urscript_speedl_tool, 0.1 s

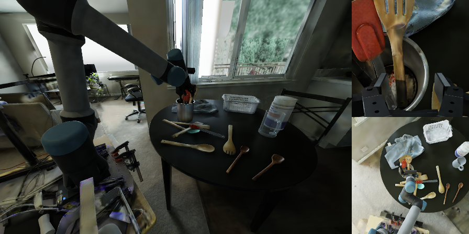R 83 220 766, 31 84 45, 81 1 -58, 50. Camera 444, -1 46 89, 100 3 0

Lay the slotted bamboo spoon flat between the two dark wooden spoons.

speedl(in_tool([0.000, 0.000, 0.000, 0.00, 0.00, 0.00]), a=5)
rq_move(104)
